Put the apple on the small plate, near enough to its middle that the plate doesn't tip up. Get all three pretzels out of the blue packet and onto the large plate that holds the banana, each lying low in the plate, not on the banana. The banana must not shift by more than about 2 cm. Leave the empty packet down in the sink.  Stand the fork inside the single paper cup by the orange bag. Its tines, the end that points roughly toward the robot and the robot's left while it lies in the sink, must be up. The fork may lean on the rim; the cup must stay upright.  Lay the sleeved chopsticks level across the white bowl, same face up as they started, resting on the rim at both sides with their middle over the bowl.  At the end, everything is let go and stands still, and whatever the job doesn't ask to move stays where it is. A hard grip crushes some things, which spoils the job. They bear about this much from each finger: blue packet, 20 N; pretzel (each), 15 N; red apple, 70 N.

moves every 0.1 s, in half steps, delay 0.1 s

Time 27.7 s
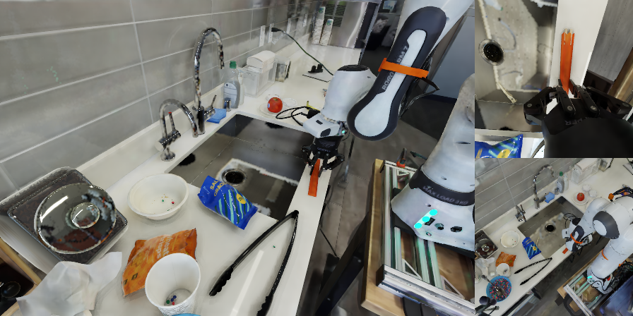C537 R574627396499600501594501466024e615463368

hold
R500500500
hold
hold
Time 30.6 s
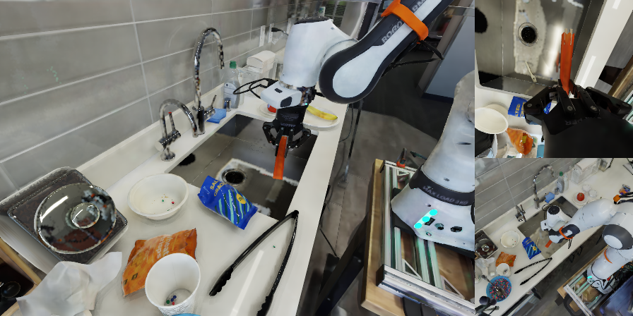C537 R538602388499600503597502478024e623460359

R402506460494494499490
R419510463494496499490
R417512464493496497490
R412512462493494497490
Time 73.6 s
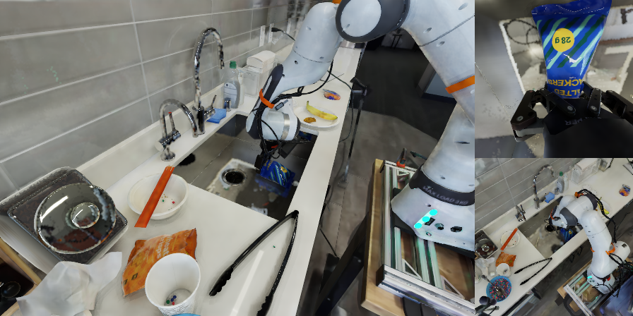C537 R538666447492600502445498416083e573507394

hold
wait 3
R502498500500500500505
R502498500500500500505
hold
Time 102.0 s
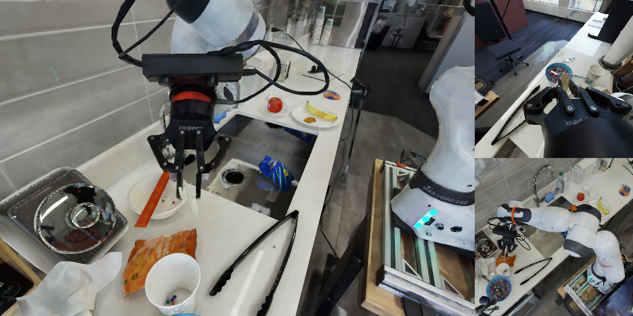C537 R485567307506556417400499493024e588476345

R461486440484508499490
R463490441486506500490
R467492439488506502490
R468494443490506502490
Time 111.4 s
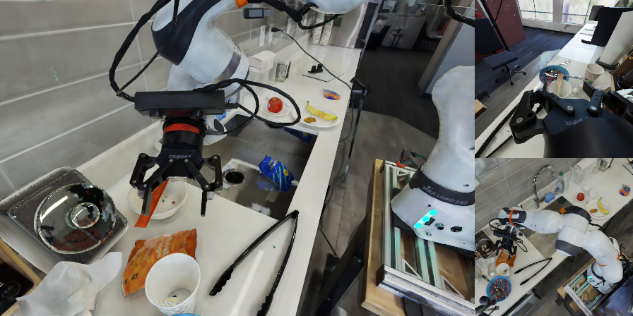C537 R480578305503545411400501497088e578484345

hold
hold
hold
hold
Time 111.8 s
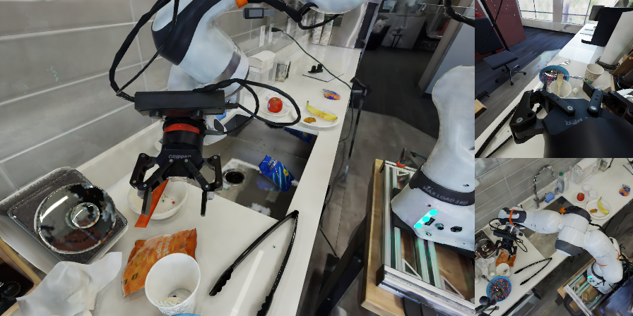C537 R480578305503545411400501497088e578484345

done
